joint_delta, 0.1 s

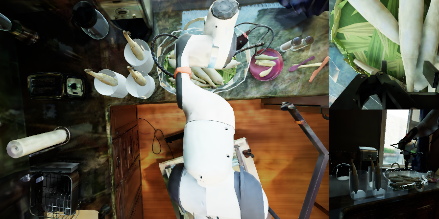R joints 21 40 -43 -91 21 118 -57, 651 -185 347, -8 -11 -99, -52 85 -5, 55. Camera 490 51 1066, -4 9 -100, -31 -95 -7

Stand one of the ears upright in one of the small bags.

R496500514507514474495501
